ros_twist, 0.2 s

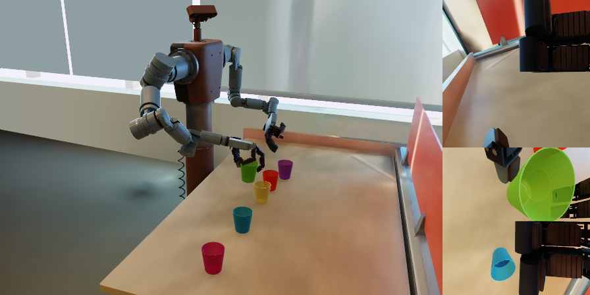R 386 -320 178, -5 -15 -99, -99 14 3, 65, tips -69 -65 113, -90 -144 119, -65 -152 116, -14 -82 62, 6 -92 53. L 362 368 87, 83 32 -46, 31 -95 -11, 146, tips -81 47 121, -118 210 87, -92 222 82, -12 83 61, 8 92 53. Base. Head -31 54. Camera 893 -1812 842, -37 87 -34, 92 39 0

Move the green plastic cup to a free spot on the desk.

right_twist: {linear: {x: 0.184, y: -0.313, z: 0.013}, angular: {x: 0.00, y: -0.07, z: -1.10}}
right_gripper: {position: 0.037}
right_thumb: {thumb_x: 0.000, thumb_y: 0.000, thumb_z: 0.000}
right_index: {index_x: 0.000, index_y: 0.000, index_z: 0.000}
right_middle: {middle_x: 0.000, middle_y: 0.000, middle_z: 0.000}
right_ring: {ring_x: 0.000, ring_y: 0.000, ring_z: 0.000}
right_little: {little_x: 0.000, little_y: 0.000, little_z: 0.000}
left_twist: {linear: {x: 0.000, y: 0.000, z: 0.000}, angular: {x: 0.00, y: 0.00, z: 0.00}}
left_gripper: {position: 0.146}
left_thumb: {thumb_x: 0.000, thumb_y: 0.000, thumb_z: 0.000}
left_index: {index_x: 0.000, index_y: 0.000, index_z: 0.000}
left_middle: {middle_x: 0.000, middle_y: 0.000, middle_z: 0.000}
left_ring: {ring_x: 0.000, ring_y: 0.000, ring_z: 0.000}
left_little: {little_x: 0.000, little_y: 0.000, little_z: 0.000}
cmd_vel: {linear: {x: 0.000, y: 0.000}, angular: {z: 0.00}}
head: {pan: 0.00, tilt: 0.00}
